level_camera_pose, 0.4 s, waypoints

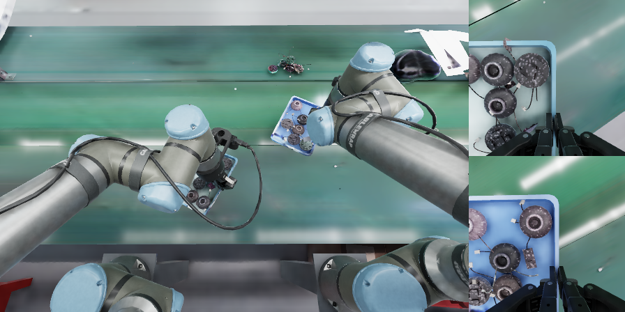R 293 659 382, 0 100 0, 88 0 -47, 6. L -39 656 192, 19 98 -10, 85 -21 -47, 6. Camera 759, 0 91 40, 100 0 0
R573665345500600500588500453006 L490664298519598490585479453006

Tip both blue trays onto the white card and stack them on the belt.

R573665345500600500588500453000 L508668298541589479579454459000
